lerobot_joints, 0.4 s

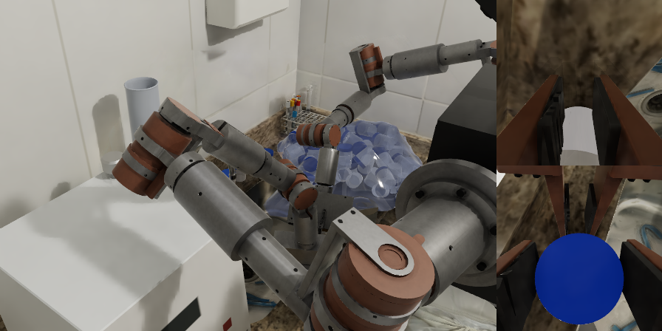R joints -25 76 5 -91 84 52 -30, 266 21 59, -21 58 -79, 94 35 1, 45. L joints -16 88 40 -107 94 -35 -50, 247 68 24, 1 -23 -97, 92 38 -8, 16. Camera -84 767 815, 50 -69 -53, -81 -59 0
{"right_j1.pos": -24.7, "right_j2.pos": 75.6, "right_j3.pos": 5.0, "right_j4.pos": -90.5, "right_j5.pos": 83.9, "right_j6.pos": 52.4, "right_j7.pos": -30.0, "right_grip.pos": 63, "left_j1.pos": -15.6, "left_j2.pos": 88.1, "left_j3.pos": 39.7, "left_j4.pos": -107.4, "left_j5.pos": 93.7, "left_j6.pos": -34.8, "left_j7.pos": -49.8, "left_grip.pos": 22}

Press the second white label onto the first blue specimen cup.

{"right_j1.pos": -24.7, "right_j2.pos": 75.6, "right_j3.pos": 5.0, "right_j4.pos": -90.5, "right_j5.pos": 83.9, "right_j6.pos": 52.4, "right_j7.pos": -29.9, "right_grip.pos": 53, "left_j1.pos": -15.4, "left_j2.pos": 88.4, "left_j3.pos": 39.7, "left_j4.pos": -106.5, "left_j5.pos": 92.8, "left_j6.pos": -34.8, "left_j7.pos": -48.6, "left_grip.pos": 22}
